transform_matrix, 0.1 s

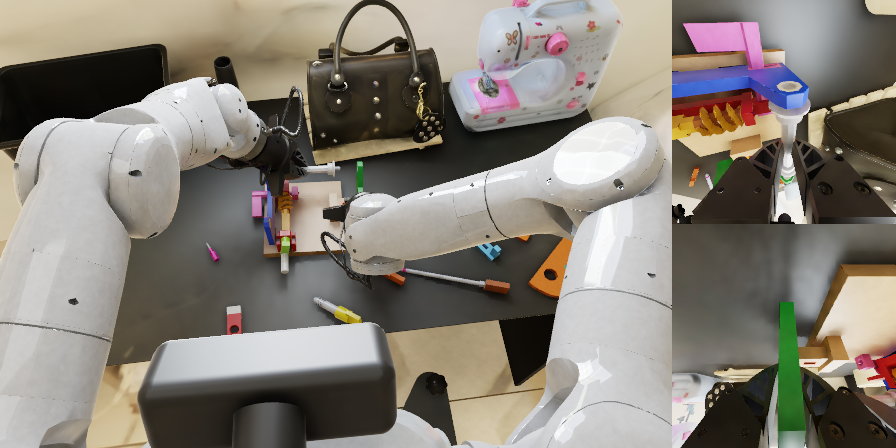R 527 -115 55, 69 -1 -72, 2 100 0, 10. L 586 -10 78, 21 -50 -84, 97 -2 26, 14. Camera 0 -27 856, 51 -4 -86, -7 -100 0
right matrix: -0.722 0.021 0.692 0.527 0.016 1.000 -0.014 -0.115 -0.692 0.000 -0.722 0.055; gripper: 0.010
left matrix: 0.145 0.966 0.215 0.586 0.867 -0.020 -0.498 -0.010 -0.477 0.259 -0.840 0.078; gripper: 0.014

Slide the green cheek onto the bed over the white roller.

right matrix: -0.709 0.012 0.705 0.528 0.015 1.000 -0.002 -0.112 -0.705 0.009 -0.709 0.056; gripper: 0.000
left matrix: 0.144 0.966 0.214 0.585 0.868 -0.020 -0.497 -0.010 -0.476 0.257 -0.841 0.079; gripper: 0.000
